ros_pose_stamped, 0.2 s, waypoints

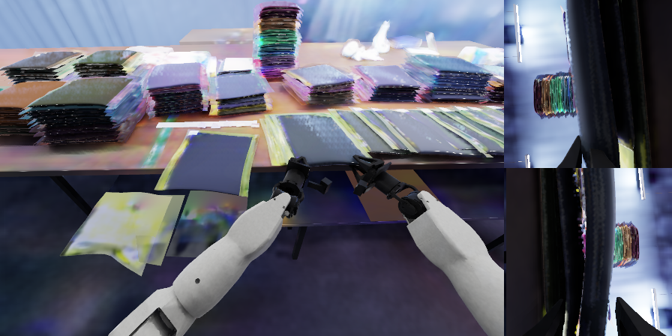R 694 -294 40, 84 54 4, -1 -7 100, 38. L 686 -109 58, 91 -42 -4, -1 8 -100, 5. Base. Head 0 44. Camera 158 56 513, 73 1 -68, 0 -100 -2
right_pose: {position: {x: 0.6938, y: -0.2940, z: 0.0401}, orientation: {x: 0.349, y: 0.597, z: 0.642, w: 0.330}}
right_gripper: {position: 0.0376}
left_pose: {position: {x: 0.6858, y: -0.1095, z: 0.0580}, orientation: {x: -0.369, y: 0.621, z: -0.569, w: 0.393}}
left_gripper: {position: 0.0054}
base: {forward: 0.0000, left: 0.0000, turn_left: 0.000}
head: {pan: 0.000, tilt: 0.764}

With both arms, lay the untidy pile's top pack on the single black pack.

right_pose: {position: {x: 0.6945, y: -0.2871, z: 0.0416}, orientation: {x: 0.348, y: 0.598, z: 0.641, w: 0.332}}
right_gripper: {position: 0.0144}
left_pose: {position: {x: 0.6751, y: -0.1035, z: 0.0564}, orientation: {x: -0.370, y: 0.620, z: -0.570, w: 0.393}}
left_gripper: {position: 0.0000}
base: {forward: 0.0000, left: 0.0000, turn_left: 0.001}
